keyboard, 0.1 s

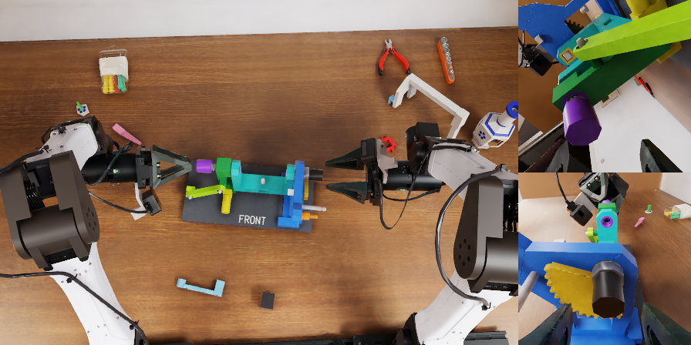R 146 772 296, -98 17 6, 7 4 100, 45. L -141 790 325, 98 17 13, -21 80 56, 46. Camera 906, 1 93 36, 100 -1 0

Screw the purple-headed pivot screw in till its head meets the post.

-
